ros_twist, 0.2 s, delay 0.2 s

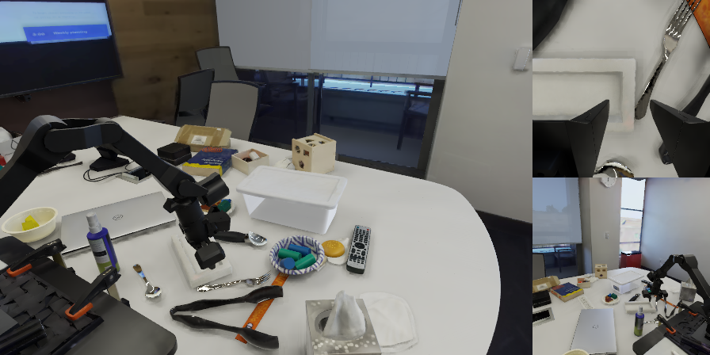R 439 -158 66, 15 -10 -98, -53 -85 0, 47. Camera -40 -629 620, 77 46 -44, 50 -87 -4

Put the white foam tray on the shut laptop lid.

twist: {linear: {x: 0.000, y: 0.003, z: -0.055}, angular: {x: 0.00, y: 0.00, z: 0.00}}
gripper: {position: 0.048}
